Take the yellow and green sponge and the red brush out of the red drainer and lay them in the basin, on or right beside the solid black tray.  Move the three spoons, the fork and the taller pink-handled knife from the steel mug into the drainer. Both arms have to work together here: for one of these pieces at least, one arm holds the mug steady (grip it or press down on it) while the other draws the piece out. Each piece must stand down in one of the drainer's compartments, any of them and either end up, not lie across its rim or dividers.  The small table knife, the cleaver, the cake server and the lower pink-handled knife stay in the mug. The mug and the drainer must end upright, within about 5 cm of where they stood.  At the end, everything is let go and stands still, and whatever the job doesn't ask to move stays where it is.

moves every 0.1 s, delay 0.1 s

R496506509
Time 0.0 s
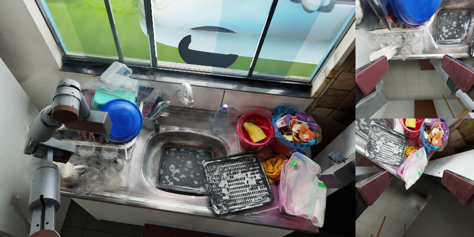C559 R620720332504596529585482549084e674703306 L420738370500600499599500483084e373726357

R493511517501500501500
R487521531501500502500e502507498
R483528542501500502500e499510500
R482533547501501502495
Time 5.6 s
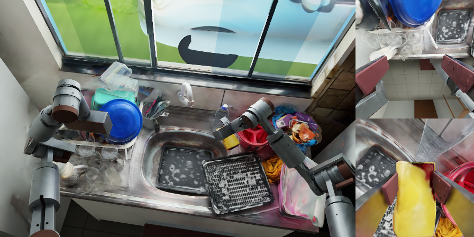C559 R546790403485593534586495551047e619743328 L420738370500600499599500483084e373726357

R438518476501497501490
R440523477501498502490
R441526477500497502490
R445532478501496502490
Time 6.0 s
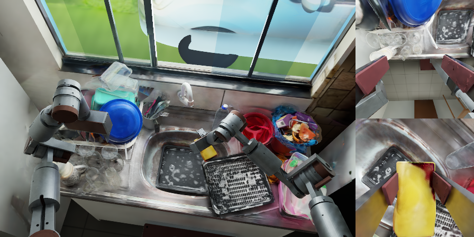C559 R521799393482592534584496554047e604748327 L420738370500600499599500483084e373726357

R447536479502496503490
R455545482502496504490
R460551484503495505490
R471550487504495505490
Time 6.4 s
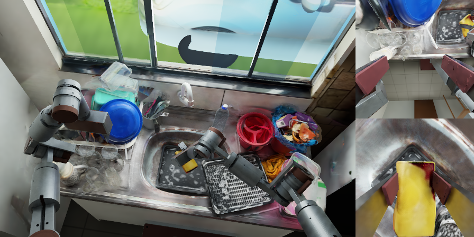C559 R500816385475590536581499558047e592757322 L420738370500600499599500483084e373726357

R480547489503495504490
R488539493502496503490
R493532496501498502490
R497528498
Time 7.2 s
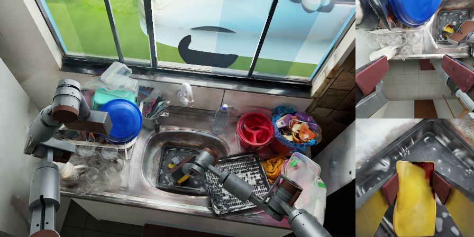C559 R492844382468587538577501564047e588770313 L420738370500600499599500483084e373726357

R500503500
hold
hold
hold
R500500500500500500520
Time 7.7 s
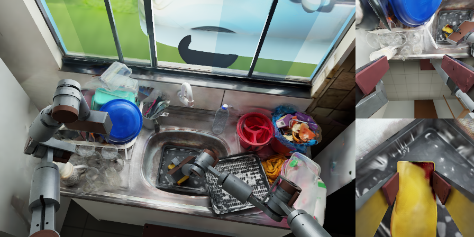C559 R492845382468587538577500564046e587770312 L420738370500600499599500483084e373726357

R500500500500500500520
R500500499500500500510
hold
hold
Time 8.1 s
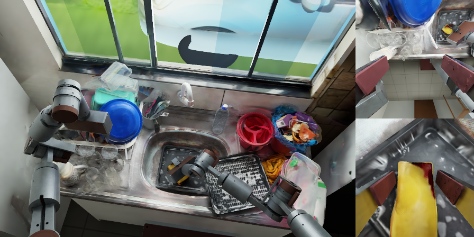C559 R492845382468587538577501564065e588770312 L420738370500600499599500483084e373726357

hold
R500489500
R500478500
R510467503500499497500
R519459506499498494500
R535457511498498491492
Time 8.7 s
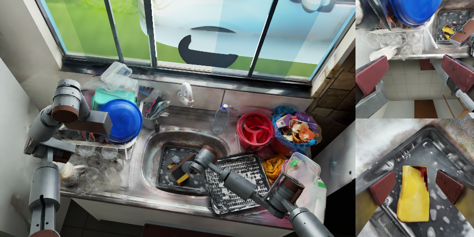C559 R494835381470588537576499565065e590766315 L420738370500600499599500483084e373726357

R547459513497498489492
R554462515497498489492
R555464516497498490494
R556466517497499490493
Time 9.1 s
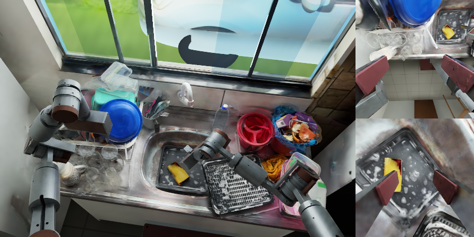C559 R514819387482593532573490568055e599755324 L420738370500600499599500483084e373726357

R556466516497499490494
R557467516497498490493
R558468516497498491495
R558468516497499491493
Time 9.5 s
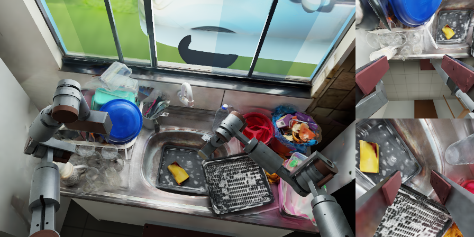C559 R537805393495596528569483571046e609743329 L420738370500600499599500483084e373726357

R558469516497499490494
R558470516498498490493
R558471515498498491495
R560472515497499490493
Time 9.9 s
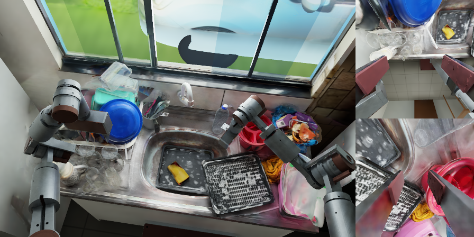C559 R561793400508597524563476574037e617732332 L420738370500600499599500483084e373726357

R560473515497499490494
R557477514497498490500
R556480514497498489500
R545492511497499491500
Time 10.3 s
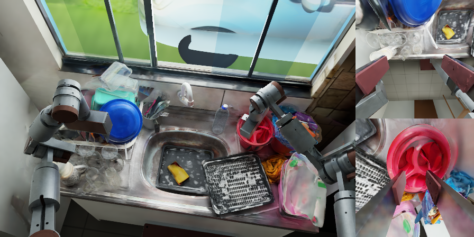C559 R586783406522595520557471577031e624722332 L420738370500600499599500483084e373726357

R535502509498499493500
R520510506499500496500
R510514504
R503509501
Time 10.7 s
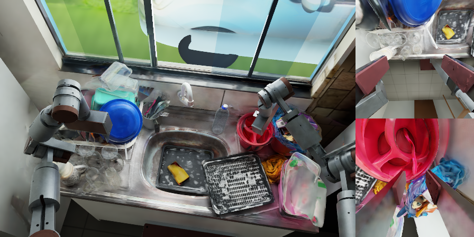C559 R598784410530594518554468578031e625719332 L420738370500600499599500483084e373726357

R501503500
hold
hold
R502509501500499500500
R505518503500498500500
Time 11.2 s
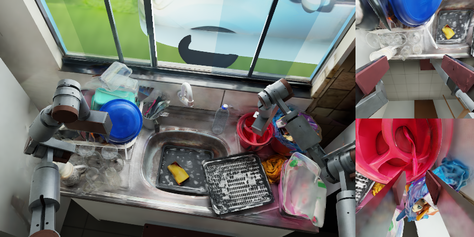C559 R599786410530594518554468578031e625721332 L420738370500600499599500483084e373726357

R507522503500498500495
R507521502500499500495
R506517502
R505514503
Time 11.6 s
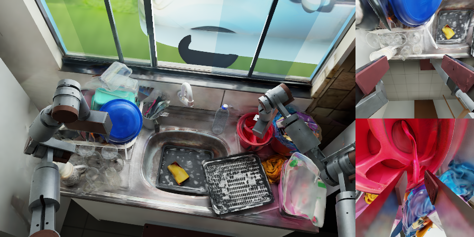C559 R601794411530594518552468579027e626725331 L420738370500600499599500483084e373726357

R502508502500500500481
R500503500500500500481
R500500500500500500493
hold
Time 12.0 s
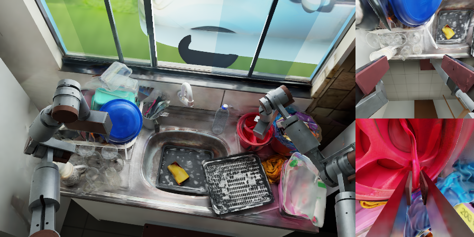C559 R603797412530594518552468579011e627726331 L420738370500600499599500483084e373726357

hold
hold
R500500500500500500505
hold
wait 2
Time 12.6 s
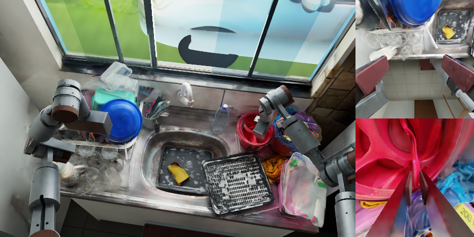C559 R603797412530594518552468579011e627726331 L420738370500600499599500483084e373726357

R501490497
R502481495
R502470494
R501462494
R501453494
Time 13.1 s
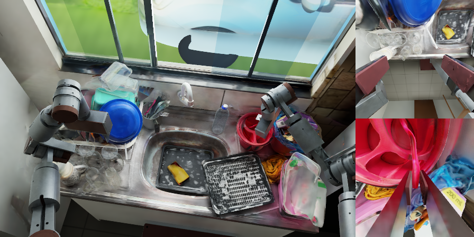C559 R603788409530594518551468580011e629722331 L420738370500600499599500483084e373726357

R501447494
R488452491500500503500
R474461487500499506500
R456480484500498508500
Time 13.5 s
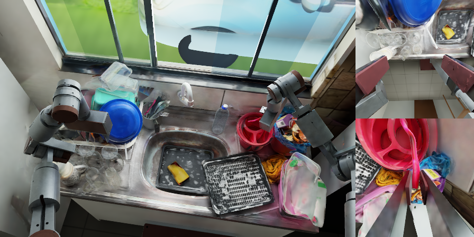C559 R600769406527594518552470580011e630713332 L420738370500600499599500483084e373726357

R444496482500498510500
R439509483499499510500
R439516485498499508500
R439523489498499507500
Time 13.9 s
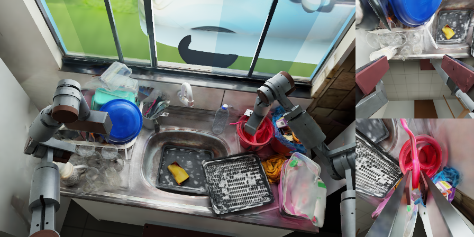C559 R578767399515597518555477580011e624715333 L420738370500600499599500483084e373726357

R441527492499500507500
R443532494500501507500
R445536495500501507500
R448540495500501508500
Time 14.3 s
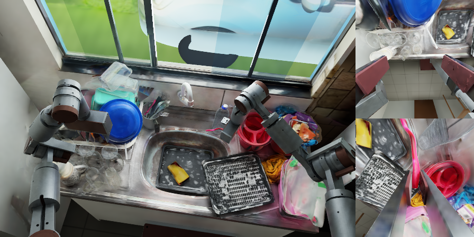C559 R553779396504599517558484580011e612723334 L420738370500600499599500483084e373726357

R450542496501502508500
R454545496501502507500
R456547495500501507500
R458549494500501508500
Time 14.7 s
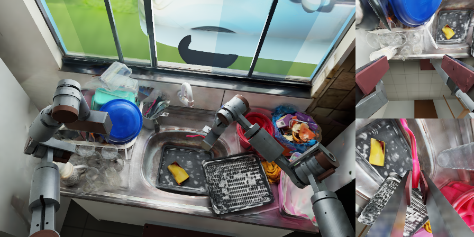C559 R533797395494598518562490578011e602735332 L420738370500600499599500483084e373726357

R459551494500501508500
R465550495500501507500
R469548495500501507500
R477542496500501506500
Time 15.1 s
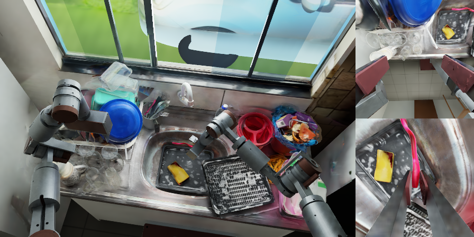C559 R517818393483597519564497577011e594746327 L420738370500600499599500483084e373726357

R484536496500501505500
R491531497500501503500
R497529498
R500527499
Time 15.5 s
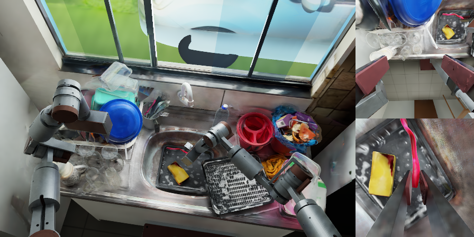C559 R512833392478596519565500576011e590754323 L420738370500600499599500483084e373726357

R501527499
R501522499
R501518499
R500509500
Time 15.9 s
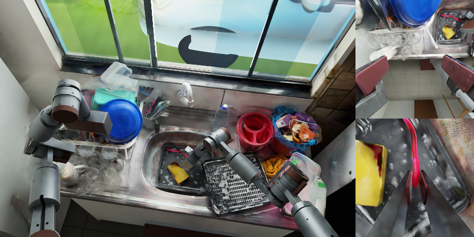C559 R512843392478596519565500576011e588757321 L420738370500600499599500483084e373726357

R499502500
hold
hold
hold
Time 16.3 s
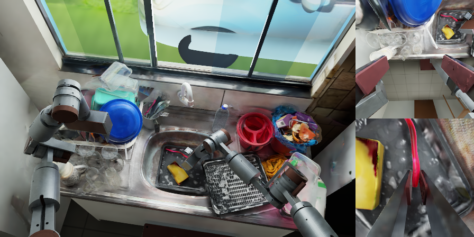C559 R512844391478596519565500576011e587757321 L420738370500600499599500483084e373726357

hold
R500500500500500500519 L508504507503503501495
R500500500500500500519 L516508514506507501495
R501490499500499500508 L530514524510512502489e509497504
R501479499 L539519532513515503490e512497505
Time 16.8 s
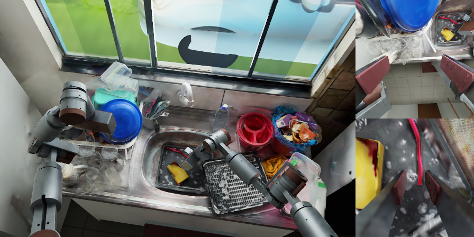C559 R512844391478596519565500576029e588758321 L425741375499600506597502476078e376727359

R493469503504501506500 L543522538515517503485
R487464508508503511500 L547523540516519503488
R479466513513504516506 L548525541516519504485
R471470515517505521506 L547526541516519503488
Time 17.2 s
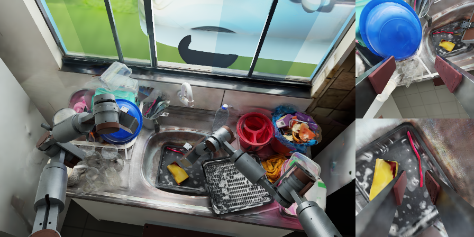C559 R507830394467590528566501575031e595759321 L444749391499596528587515452059e384729361

R471473515517505522506 L544528542516519503485e520528498
R471473515517505522500 L542530543515518503489e519533495
R471474516517505522506 L540533543514518502487
R471476515517505522500 L537534544514518502490
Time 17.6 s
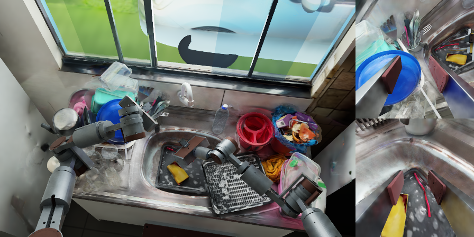C559 R494817400444565551571506570040e603770314 L463761410506587549569532435040e391740360

R472480515517505522500 L531534541513517502494e505535488
R473482515517505523500 L526534538512516501500e507540485
R476489515513504518500 L520532530508510500500
R478494516509503512500 L513528524505506500500
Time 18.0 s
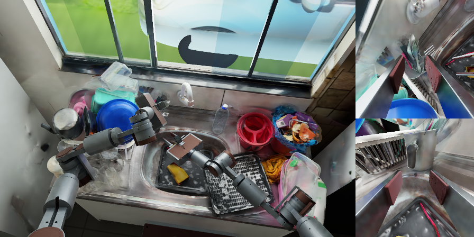C559 R483809408433530568573512567043e599779306 L475775427518577562551546428032e393752356

R482497515504502506500 L507520518502503500500e511520492
R486500512 L504515512e515520492
R493500506 L503508505
R497499501 L501502501
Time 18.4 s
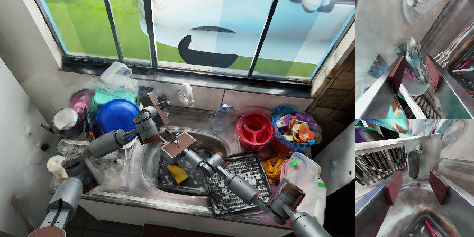C559 R476809413433521571574514566043e591774310 L478783434520575563549548427031e396758353

hold
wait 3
R495500505
R490500510
R488498511
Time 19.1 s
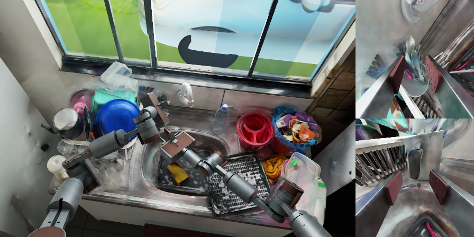C559 R475809414433521571574515566043e589771312 L478783434520575563549548427031e396759352

R488499510
R490500509
R490500508
R494499505501499499471
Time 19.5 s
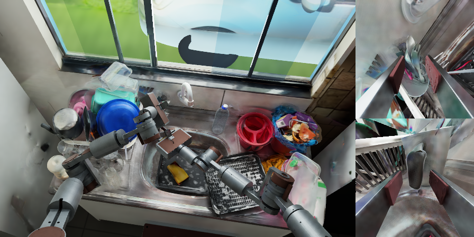C559 R471810418433521571574515566043e581762317 L478783434520575563549548427031e396759352

R497498501501499499471
R499499500500500500487
R500500500500500500490
R500500500500500500490
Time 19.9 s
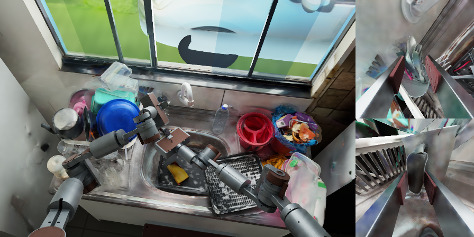C559 R469809419432521570573515566024e578759318 L478783434520575563549548427031e396759352

R500500500500500500490
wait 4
L503507504501500499500
L505514508502501497500
L505515508
L504513508e509513493
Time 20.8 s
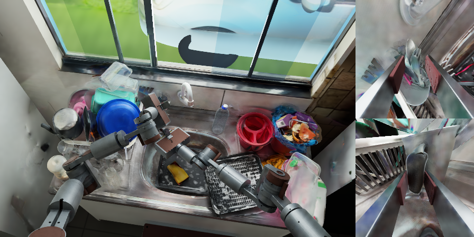C559 R469809419432521570573515566024e578759318 L480786436522573564549548428031e397761351

L503511508e512512494
L504511507
L502505505500500499477
L501501502500500499477
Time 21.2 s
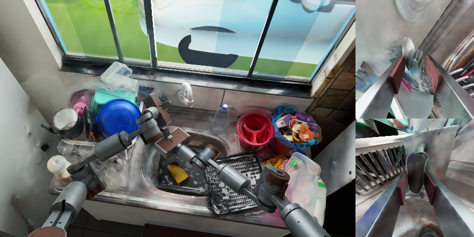C559 R469809419432521570573515566024e578759318 L481790439523573564549548428026e400764350

L500500500500500500489
L500500500500500500489
L500500500500500500489
hold
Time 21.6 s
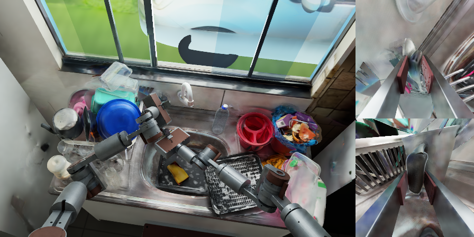C559 R469809419432521570573515566024e578759318 L481790440523573564550548428020e400764350

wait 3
L502490501
L505480501
L506468502
L506462502
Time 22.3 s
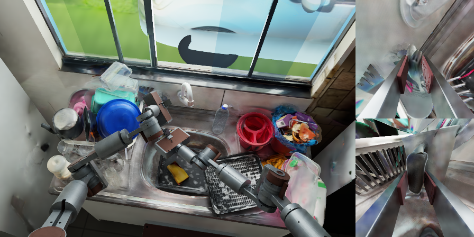C559 R469809419432521570573515566024e578759318 L482786440523573564549548428020e401761351

L504452502
L503446501
L502451501
L501459500
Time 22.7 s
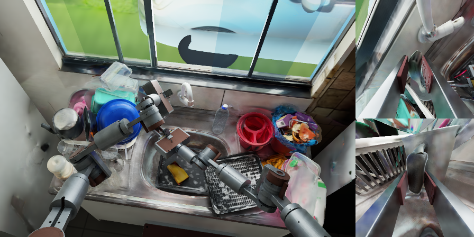C559 R469809419432521570573515566024e578759318 L483766440523573564550548428020e404751357

L501470500
L501479500
L501490500
L500497500
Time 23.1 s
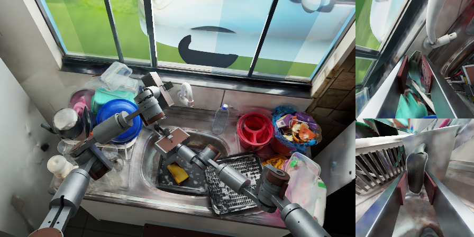C559 R469809419432521570573515566024e578759318 L484755440523573564550548428020e406745360

hold
hold
R500500500500500500518
R500500500500500500518
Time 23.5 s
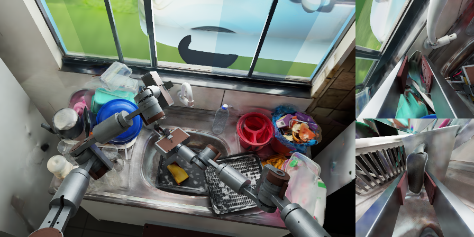C559 R469809419432521570573515566028e578759318 L484755440523573564550548428020e406744360

R500500500500500500509
hold
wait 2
R507498493
R514495486
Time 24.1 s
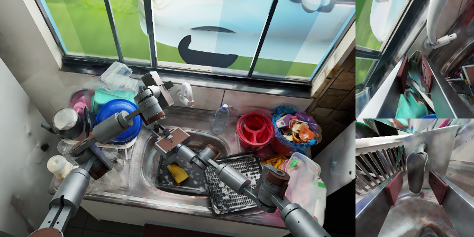C559 R469808418432521570573514567041e580761316 L484755440523573564549548428020e406744360

R528495480
R535492475498501500500
R550490475495501497500 L504500490500501499490
R557484475494501495500 L508500480500503498490
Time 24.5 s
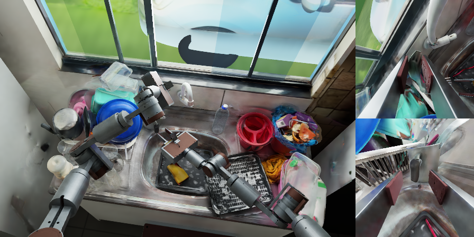C559 R480804409432522570573514567041e596779306 L484754439524573564549548428020e406745360

R563480480495501495500 L514502465500505496490
R563480481495501495500 L520504453501507494490e498526489
R563477484495501495500 L527507448501508493490
R562476486495500494500 L533509447501508492490
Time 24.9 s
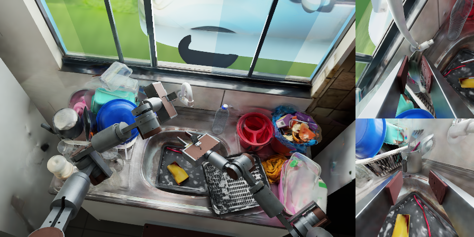C559 R505794400435532568575514565041e615787295 L491754424534570563546546424020e406752357

R562476487495500494500 L542507451501508492490
R563474488496501495500 L548505457500508492490
R562474488496501495500 L555500466500508493490
R562474488495500494500 L559497473500508494490
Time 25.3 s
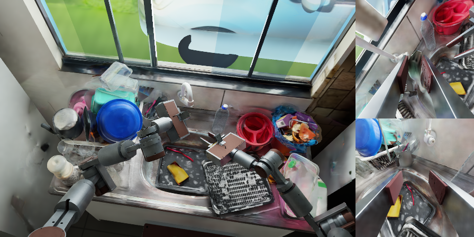C559 R530784394438542566576513564041e637781295 L509757405548565559542542419020e413762351

R563473489496500495500 L563493480500508494490e544505491
R563473489496501495500 L564490485500508494490e544500492
R563474489496502495500 L565490489499508494490
R562472489496502495500 L564490493499508494490
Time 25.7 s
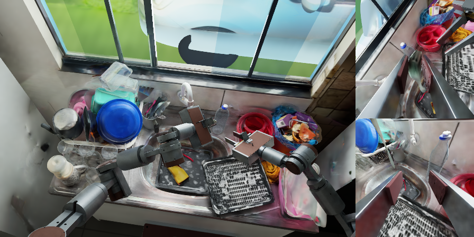C559 R556773389441551563577511563041e658768294 L536755397560560552536537415020e430763348

R562472488496502494500e547457485 L565489495499508494490
R562472487497502494500e545456481 L565489497499508494490
R562472486498502495500 L566490499499508494490e529474503
R562473485498503495500 L565491500499508493490e527471504
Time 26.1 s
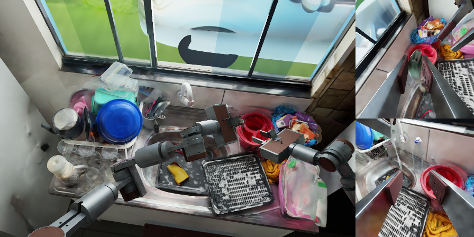C559 R582761384447558561580509560041e677751288 L563751396571555544529534410020e444756347

R556475486499504495500 L561494502500509492490
R551477486499504495500 L558496502500509492490
R541481487500504495500 L548498501499508492490
R534484488501504496500 L540498501499507492490e511475504
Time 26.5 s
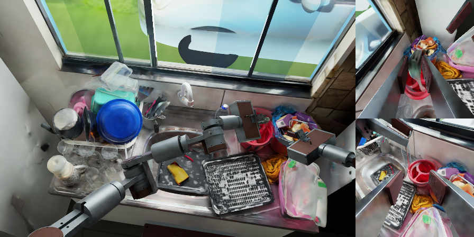C559 R604751378455563563583504556041e689738277 L588749397582547533520530407020e455747347

R524490491500503497500e513479481 L528500502500505494490
R517493495e509483486 L519500502501504496490
R508496498 L509500501500502498490
R502499499 L502499501
